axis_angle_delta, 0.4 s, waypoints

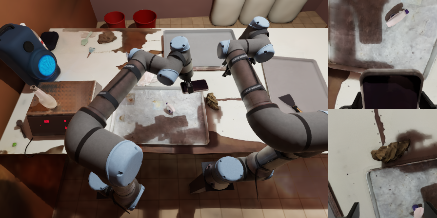R 533 -376 313, 4 20 -98, -97 24 1, 88. L 428 -157 311, 3 -25 -97, 99 11 0, 77. Camera -132 17 1069, 49 -3 -87, -6 -100 0

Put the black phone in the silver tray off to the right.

right position: -8.1 12.6 3.7; rotation: 0.21 -0.05 0.98 17.4
left position: 0.0 0.0 0.0; rotation: -0.61 0.07 -0.79 0.1; gripper: 3.7
